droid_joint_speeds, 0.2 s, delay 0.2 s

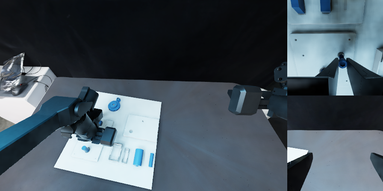R joints 0 68 75 -45 -1 1, 347 -247 301, 79 2 -62, 0 -100 -3, 86. L joints -5 99 65 -57 0 5, 291 224 52, -2 -1 -100, -18 -98 1, 9. Camera 147 39 557, 59 -1 -81, 1 -100 2

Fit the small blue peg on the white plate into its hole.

[0.00, 0.00, 0.00, 0.00, 0.00, 0.00, 0.00, -0.01, 0.00, -0.04, 0.09, -0.01, -0.01, 1.00]
